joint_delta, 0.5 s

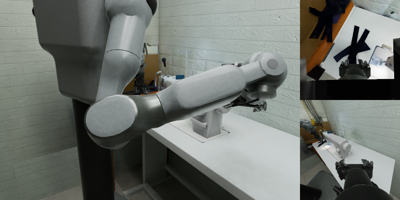R joints 82 -73 -86 116 5 -29 -79, 292 -446 207, 74 33 -59, 40 -92 -1, 89. L joints -1 -50 54 -74 -127 37 -56, 571 233 37, 25 4 -97, 15 -99 0, 53. Camera -482 -644 483, 75 58 -31, 61 -79 0

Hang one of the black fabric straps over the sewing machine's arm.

L473491565515482469531499
